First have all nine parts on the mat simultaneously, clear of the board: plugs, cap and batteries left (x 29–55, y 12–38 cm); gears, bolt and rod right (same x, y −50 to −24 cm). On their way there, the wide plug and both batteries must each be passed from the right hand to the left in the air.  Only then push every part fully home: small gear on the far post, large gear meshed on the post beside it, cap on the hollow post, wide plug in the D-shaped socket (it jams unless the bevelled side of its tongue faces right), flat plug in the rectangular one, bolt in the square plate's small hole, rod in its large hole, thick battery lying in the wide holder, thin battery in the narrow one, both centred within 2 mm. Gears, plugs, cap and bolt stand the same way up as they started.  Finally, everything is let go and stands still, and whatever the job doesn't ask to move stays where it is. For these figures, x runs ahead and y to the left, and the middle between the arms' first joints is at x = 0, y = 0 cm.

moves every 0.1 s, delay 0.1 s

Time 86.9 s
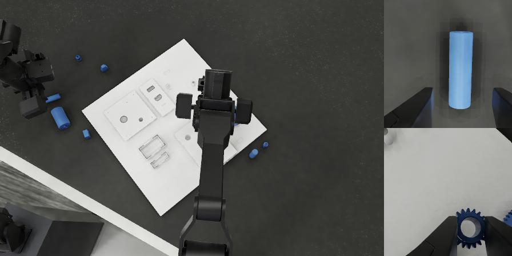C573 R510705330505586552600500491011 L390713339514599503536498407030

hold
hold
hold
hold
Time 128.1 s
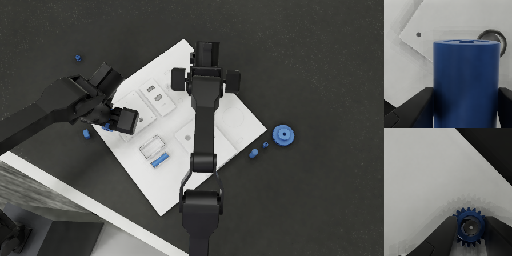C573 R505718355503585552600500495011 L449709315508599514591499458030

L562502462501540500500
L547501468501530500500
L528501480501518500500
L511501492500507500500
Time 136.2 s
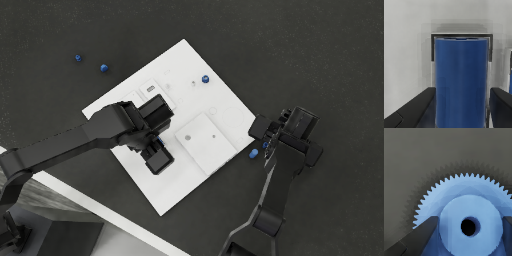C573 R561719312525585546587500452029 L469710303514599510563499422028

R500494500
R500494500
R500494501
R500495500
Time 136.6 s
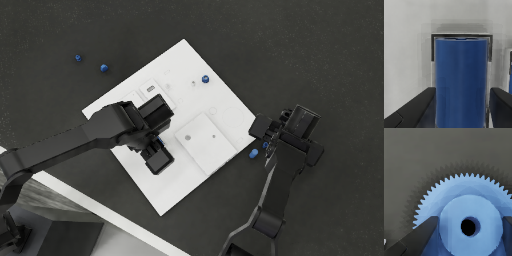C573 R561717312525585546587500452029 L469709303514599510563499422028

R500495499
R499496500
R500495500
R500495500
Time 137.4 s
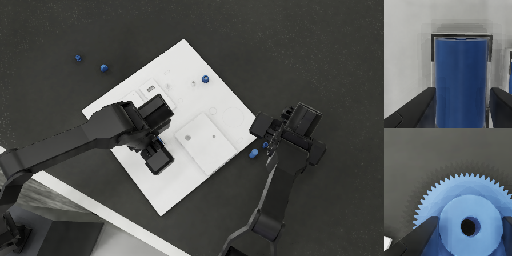C573 R561713312525585546587500452029 L469709303514599510563499422028

R500497500
hold
hold
hold
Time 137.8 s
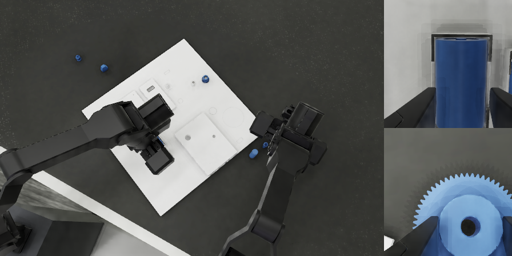C573 R561712312525585546587500452029 L469709303514599510563499422028

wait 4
L498500501500498500500
L491499503499493501500
L481500507499486501500
L473500510499479500500
L466500512500473500500
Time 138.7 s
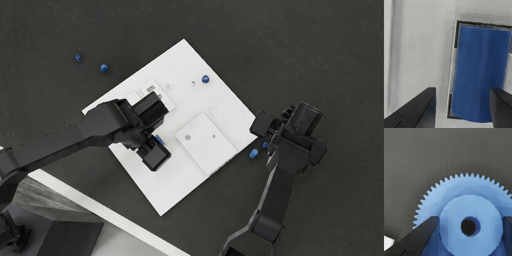C573 R561712312525585546587500452029 L464709304512599511572499431028

L461501512500468500500
L457502511500465500500
L454502509500464500500
L454501506500464500500
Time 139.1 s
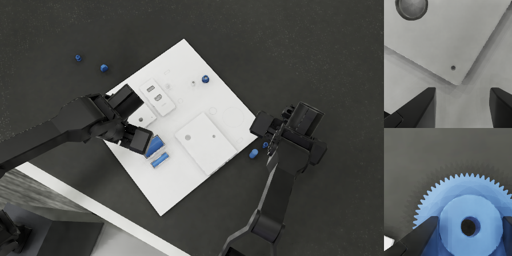C573 R561712312525585546587500452029 L445709309504599516597500476028

L455502504501465500500
L458503502502467499500
L463503500502470499500
L470503499501475499500
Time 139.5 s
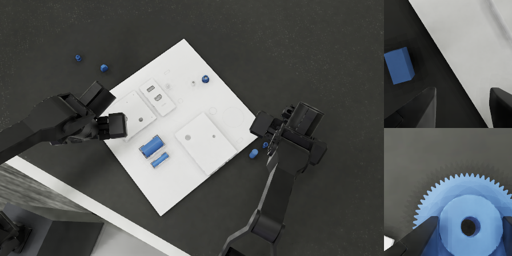C573 R561712312525585546587500452029 L429710310497598518598499522028

L477502499501482500500
L487501499501490500500
L495501499501496500500
hold
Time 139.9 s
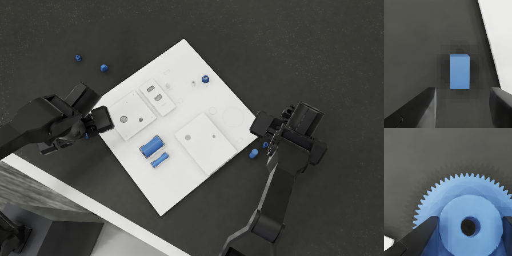C573 R561712312525585546587500452029 L423710309493598519592499538028

hold
hold
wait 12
R495499506500498500500
R480497523500494500500
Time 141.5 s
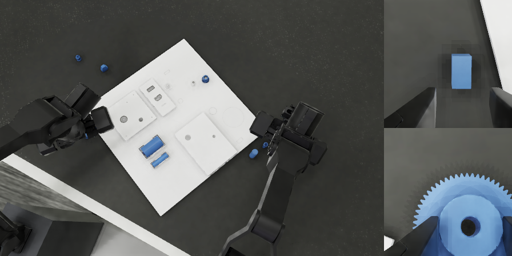C573 R561712313525585546588500452029 L423710309493598519592499538028

R458495544500489500500
R437495558500484500500
R419494563500481500500
R407495559500480500500
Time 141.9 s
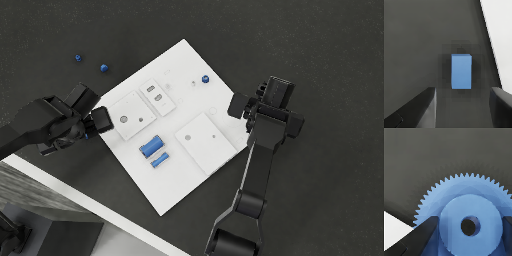C573 R538710334515585550596500471029 L423710309493598519592499538028

R401496550500481500500
R407498537500483500500
R424499524500486500500
R453500512500492500500
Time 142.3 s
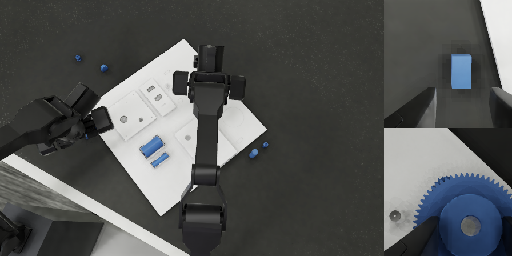C573 R500709350502585553600500496029 L423710309493598519592499538028

R482501504
R497501501
hold
hold
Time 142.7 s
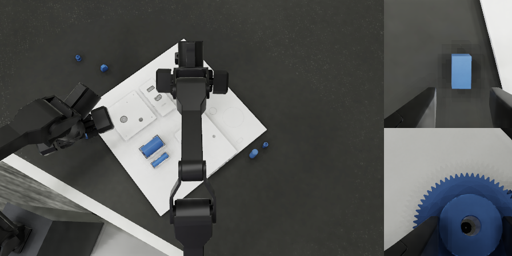C573 R496710351501585553600500498029 L423710309493598519592499538028

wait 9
L499505502
R500501500 L500509504
R501505500 L499513504
R500509500 L499514503
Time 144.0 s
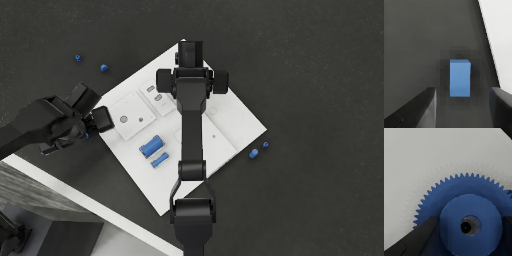C573 R496710351501585552600500498029 L423712310493598519592499539028

R500511500 L499514503
R500510500 L499512503
R500506500 L499508501
R500508500 L500506500
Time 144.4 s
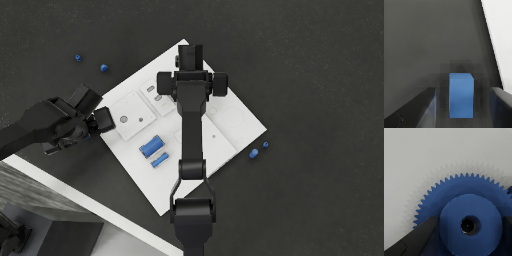C573 R496714351501585552600500498029 L422717312493598519592499539028

R500508501 L499505500
R500507500 L500504500
R500506500 L500502500499500500479
R500506500 L500501500500500500479
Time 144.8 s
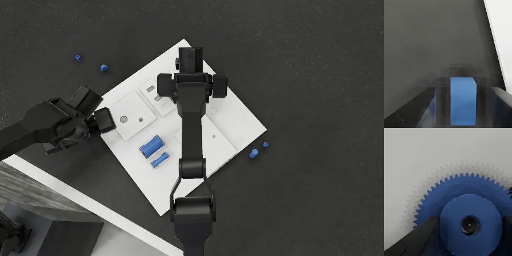C573 R496717351501585552600500498029 L422719312493598519592499539015

R500506501 L500500500500500500492
R500505501
R500502500
R500502499
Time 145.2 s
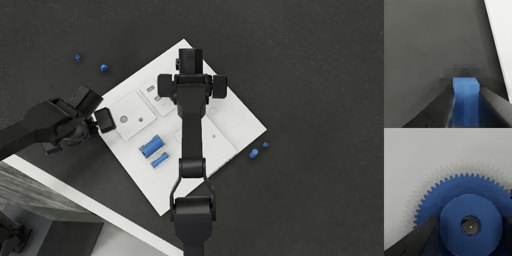C573 R496718351501585553600500498029 L422719312493598519592499538009

R500502499 L500498500
R500503499 L500496500
R500502499 L500495500
L500496500
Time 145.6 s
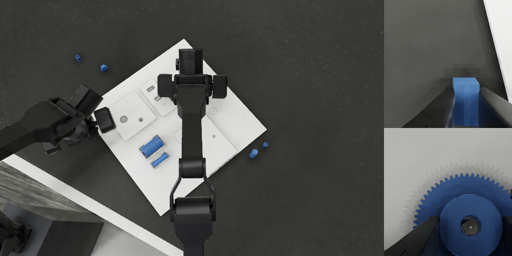C573 R496718351501585553600500498030 L422718312493598519592499538009

L500496500
L499496500
L500495500
L500495500
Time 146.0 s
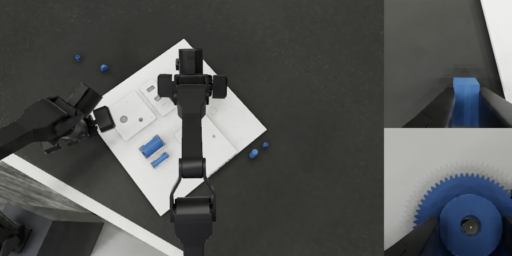C573 R496718351501585553600500498030 L422716312493598519592499538009

L500496499
L500496499
L500495500
L499495500
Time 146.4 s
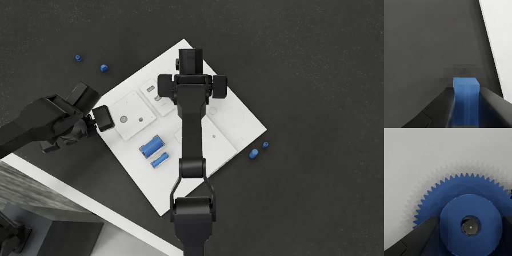C573 R496718351501585553600500498030 L422714312493598519592499538009

L500497500
hold
hold
hold
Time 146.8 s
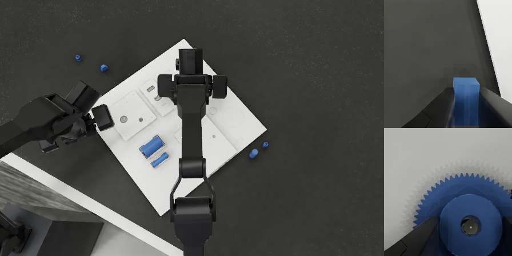C573 R496718351501585553600500498030 L422713312493598519592499538009

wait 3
R500499500500500500515
R500498500500500500515
R500497501500500500510
R499494502
R500491501
